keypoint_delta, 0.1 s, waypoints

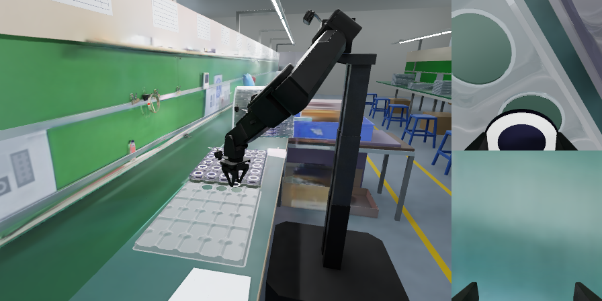R 125 347 1513, -26 96 1, 8 1 100, 57. L 36 426 927, -1 100 -1, 71 1 71, 38. Camera 472, 0 31 95, 100 0 0

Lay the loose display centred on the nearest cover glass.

R498500498504501497504500506 L502506503496499497503500503
